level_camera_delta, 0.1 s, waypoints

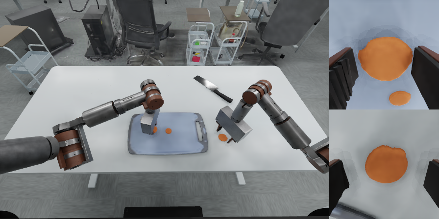R 306 695 371, -1 100 0, 51 1 -86, 69. L -55 681 402, 0 100 -1, 24 1 97, 47. Base. Head 0 53. Camera 724, 1 80 60, 100 -1 0

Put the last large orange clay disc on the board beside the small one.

R501504500500501500499 L510506501500500500494 B500500501 E500499
